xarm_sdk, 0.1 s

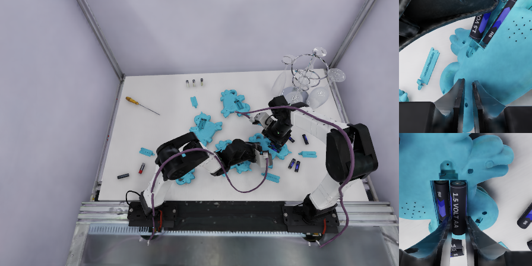R 284 -215 47, 8 10 -99, 80 -60 0, 13. L 283 -134 46, 45 -84 -30, -71 -14 -69, 8. Camera -152 50 934, 48 8 -87, 4 -100 -6
right.set_servo_cartesian([284.4, -215.2, 47.2, -180.0, -7.3, 53.1])
right.set_gripper_position(129)
left.set_servo_cartesian([283.2, -134.2, 45.9, -113.3, -41.7, -136.1])
left.set_gripper_position(78)

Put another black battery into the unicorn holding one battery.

right.set_servo_cartesian([294.8, -206.9, 49.2, -180.4, -10.0, 53.5])
right.set_gripper_position(252)
left.set_servo_cartesian([277.4, -121.7, 18.9, -120.6, -40.7, -131.0])
left.set_gripper_position(86)
